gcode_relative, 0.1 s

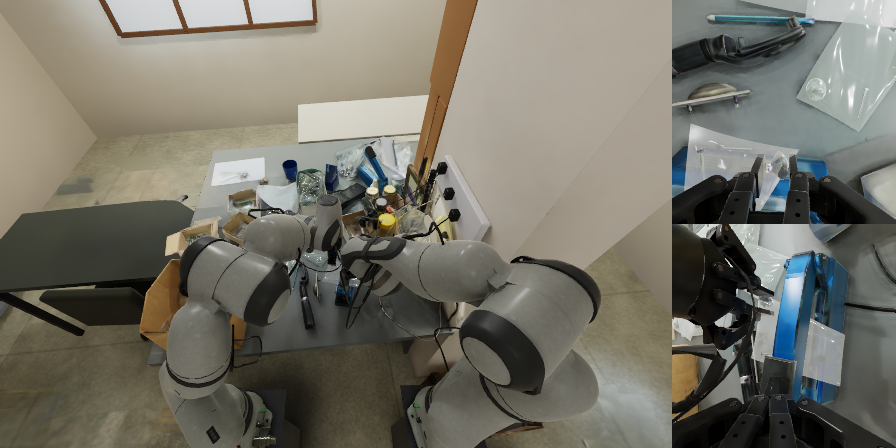R 407 -46 158, 24 46 -85, -7 -87 -49, 0. L 517 9 95, 0 0 -100, 100 -10 0, 26. Camera -114 -21 1082, 64 1 -77, -2 -100 -3

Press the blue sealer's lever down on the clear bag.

T1 G91 G1 X-0.8 Y-0.2 Z-2.4 A0.0 B0.0 C0.0 S0.0
T2 G91 G1 X0.0 Y0.0 Z0.0 A0.0 B0.0 C0.0 S0.3
